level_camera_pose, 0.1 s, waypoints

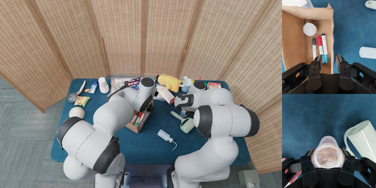R 346 1137 564, -1 100 0, 7 0 -100, 54. L 33 1028 512, -1 100 2, 86 2 -50, 30. Camera 1226, 0 85 53, 100 -1 0
R586784391499600500507500400054 L508757378499600502586502450030

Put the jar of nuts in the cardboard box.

R586784391499600500507500400012 L510756377500600500586500449030
